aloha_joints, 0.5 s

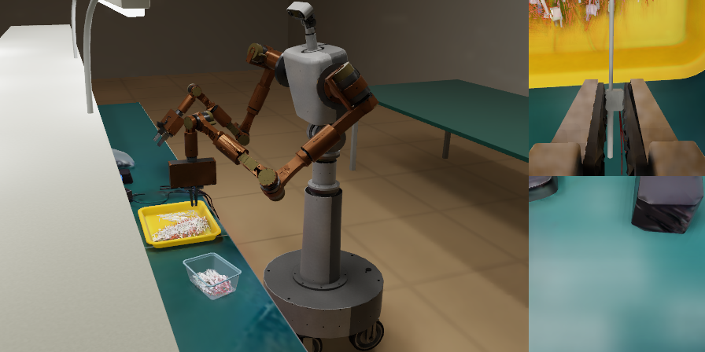R joints 123 -85 -65 -115 13 96 -3, 642 -417 194, 66 3 -75, 3 -100 -2, 84. L joints 24 82 -53 -83 -46 114 34, 628 235 152, 0 1 -100, -100 7 0, 5. Base. Camera 986 1945 879, -32 -88 -34, -94 34 0
[0.420, 1.429, -0.921, -1.452, -0.808, 1.982, 0.594, 0.06, 2.147, -1.478, -1.134, -2.003, 0.221, 1.682, -0.059, 1.00, 0.000, 0.000, 0.000]

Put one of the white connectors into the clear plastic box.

[0.418, 1.364, -1.011, -1.528, -0.838, 2.078, 0.518, 0.02, 2.147, -1.478, -1.134, -2.003, 0.221, 1.682, -0.059, 1.00, 0.000, 0.000, 0.003]
